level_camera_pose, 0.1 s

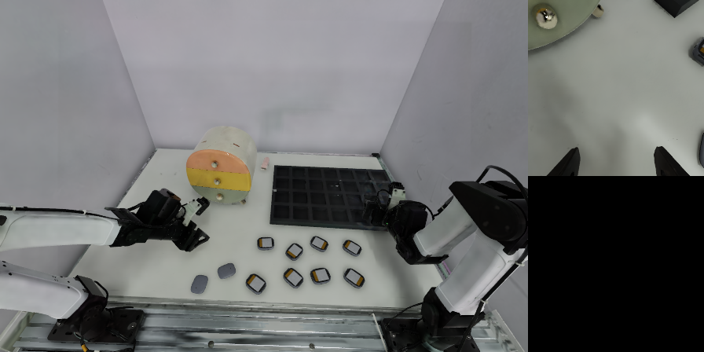R 413 595 536, 9 34 94, -99 -8 12, 96. L -194 607 427, 46 76 46, 73 -2 -69, 65. Camera 672, 1 66 75, 100 -2 0
R603649384509534594401492512096 L452652357546576546573498431065

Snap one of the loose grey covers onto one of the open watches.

L457653352541583537567500426064
